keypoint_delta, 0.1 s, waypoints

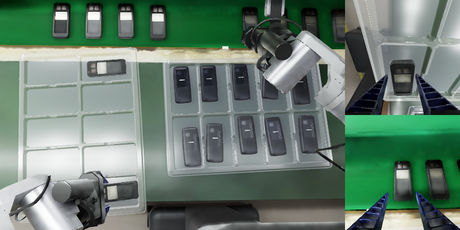R 287 808 401, -1 74 68, 100 0 2, 56. L -126 838 -54, 16 99 2, -13 0 99, 57. Camera 862, 6 98 19, 100 -6 0

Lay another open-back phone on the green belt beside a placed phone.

R501494496505500500496500499 L500503501499501495497500504
